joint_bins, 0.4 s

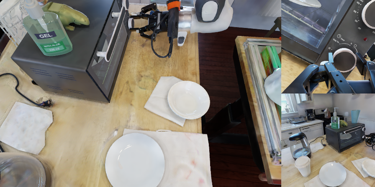R joints -44 29 13 -140 151 115 -29, 573 -214 75, 98 -8 -19, 2 -88 48, 43. Camera 509 346 574, 2 -46 -89, -100 -7 1

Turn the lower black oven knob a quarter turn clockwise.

108 132 145 129 124 131 232 8
